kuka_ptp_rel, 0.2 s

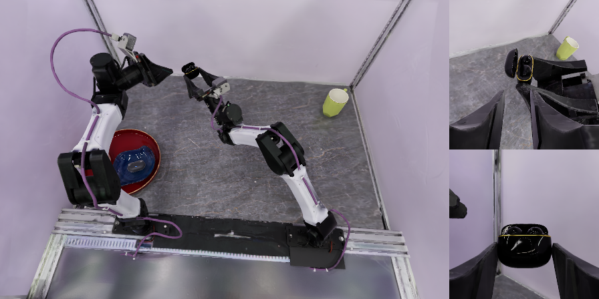R joints 44 140 97 82 0 -4, 463 153 291, 55 54 63, 68 -73 2, 54. L joints 10 84 69 13 52 -22, 431 236 337, 74 -67 -1, -61 -68 41, 23. Camera -191 6 919, 50 3 -87, 7 -100 1

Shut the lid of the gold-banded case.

R: PTP_REL {A1 -0.01, A2 -0.10, A3 -0.11, A4 -0.18, A5 0.16, A6 -0.03}
R: GRIP(12.9)
L: PTP_REL {A1 -1.66, A2 0.97, A3 0.54, A4 0.45, A5 -1.07, A6 -0.37}
L: GRIP(23.1)
